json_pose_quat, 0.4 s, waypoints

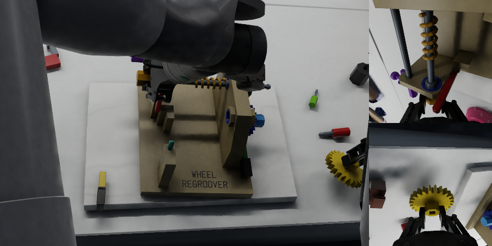R 394 -281 60, 13 36 -92, -16 93 34, 24. L 511 74 127, 50 17 -85, -87 5 -50, 24. Camera 2 203 750, 55 -23 -81, -12 -97 19
{"right": {"position": [0.394, -0.281, 0.060], "rotation": [0.078, -0.068, 0.978, 0.179], "gripper": 0.024}, "left": {"position": [0.511, 0.074, 0.127], "rotation": [0.247, -0.680, 0.680, -0.121], "gripper": 0.024}}

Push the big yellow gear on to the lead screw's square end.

{"right": {"position": [0.453, -0.243, 0.098], "rotation": [-0.043, 0.164, 0.921, 0.352], "gripper": 0.000}, "left": {"gripper": 0.000}}
